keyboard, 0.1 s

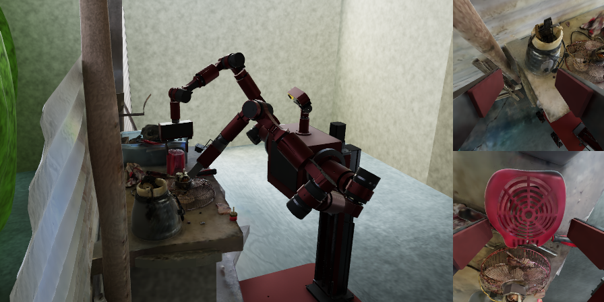R -244 731 2006, 0 100 0, 92 0 38, 92. L -103 556 1338, -62 76 16, 25 0 97, 65. Base. Head -12 35. Camera 848, 0 34 94, 100 0 0

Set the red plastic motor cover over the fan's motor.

R> f6 x1 L> x1
